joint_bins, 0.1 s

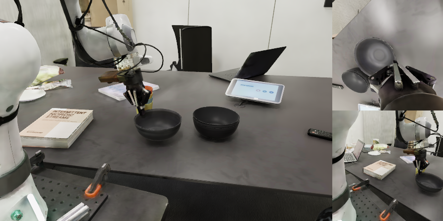R joints 8 22 -9 -130 -23 150 38, 530 -43 88, 0 -24 -97, 32 92 -22, 3. Camera -239 -417 459, 86 31 -40, 34 -94 0

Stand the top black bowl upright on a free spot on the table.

128 129 128 128 128 129 128 0
